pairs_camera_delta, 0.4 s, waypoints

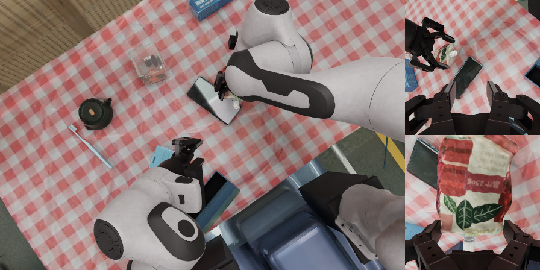R 96 -105 985, -12 46 88, 99 3 12, 79. L -13 42 835, 42 -38 82, 8 92 38, 40. Camera 1096, 0 -6 -100

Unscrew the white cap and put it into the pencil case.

R: position x=-29 y=+26 z=-37 rotation rx=-12.7 ry=+1.0 rz=+18.3 grip=-19 | L: position x=+11 y=-38 z=+14 rotation rx=+12.3 ry=-4.4 rz=+6.7 grip=-1
